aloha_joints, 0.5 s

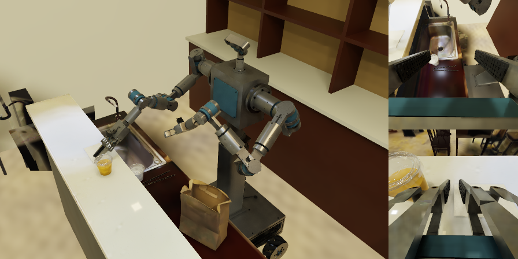R joints 163 -104 -98 -47 -12 72 16, 791 -128 264, 78 -1 -62, -1 -100 1, 20. L joints -149 -76 133 -102 -83 86 23, 430 28 356, -5 -74 -67, -100 7 0, 92. Torso joints 28. Base. Camera 1169 1315 1393, -46 -68 -56, -83 56 0
[-2.606, -1.329, 2.314, -1.773, -1.446, 1.501, 0.402, 0.99, 2.852, -1.821, -1.705, -0.826, -0.202, 1.255, 0.287, 0.22, 0.028, 0.000, 0.000, 0.000]

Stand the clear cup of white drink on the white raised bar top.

[-2.606, -1.329, 2.314, -1.773, -1.446, 1.501, 0.402, 0.99, 2.835, -1.806, -1.697, -0.943, -0.194, 1.342, 0.243, 0.65, 0.028, 0.000, 0.000, 0.000]
